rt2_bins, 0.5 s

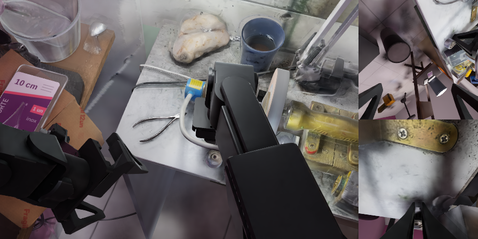R 589 -69 16, -19 0 -98, 21 -98 -4, 10. L 427 48 108, 23 -52 -82, 73 -47 50, 99. Camera 275 -99 723, 43 14 -89, 31 -95 0

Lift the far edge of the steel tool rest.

0 126 127 128 131 132 131 231 128 128 128 128 128 128 2
